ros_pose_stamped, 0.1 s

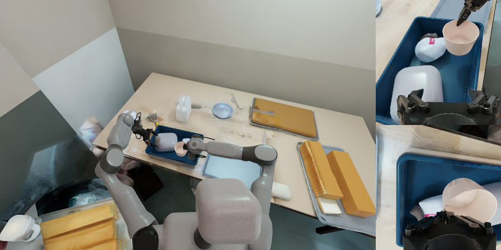R 576 41 166, 48 12 -87, 7 98 17, 4. L 624 270 197, 3 -60 -80, -100 2 -5, 89. Camera -73 71 1213, 64 -3 -77, -2 -100 2
right_pose: {position: {x: 0.5759, y: 0.0408, z: 0.1658}, orientation: {x: 0.052, y: 0.966, z: 0.073, w: 0.244}}
right_gripper: {position: 0.0040}
left_pose: {position: {x: 0.6238, y: 0.2696, z: 0.1969}, orientation: {x: 0.658, y: -0.682, z: 0.239, w: 0.211}}
left_gripper: {position: 0.0894}

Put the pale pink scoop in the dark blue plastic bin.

right_pose: {position: {x: 0.5772, y: 0.0400, z: 0.1221}, orientation: {x: 0.052, y: 0.967, z: 0.070, w: 0.240}}
right_gripper: {position: 0.0000}
left_pose: {position: {x: 0.6239, y: 0.2694, z: 0.1969}, orientation: {x: 0.658, y: -0.682, z: 0.238, w: 0.210}}
